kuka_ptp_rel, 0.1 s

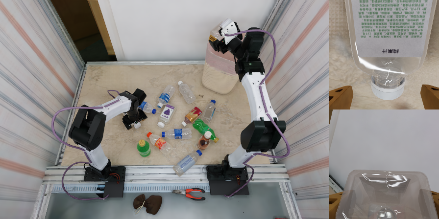R joints 0 94 97 -5 -28 -31, 502 -230 458, 89 46 -4, 42 -77 49, 62. L joints -28 101 63 -52 0 -64, 266 165 47, 1 1 -100, 58 -81 0, 67. Camera -166 0 962, 49 0 -87, -1 -100 -1

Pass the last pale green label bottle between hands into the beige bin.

R: PTP_REL {A1 -0.44, A2 1.75, A3 2.29, A4 -2.30, A5 0.71, A6 1.63}
R: GRIP(56.7)
L: PTP_REL {A1 0.17, A2 0.37, A3 -0.38, A4 0.21, A5 0.21, A6 0.21}
L: GRIP(67.1)
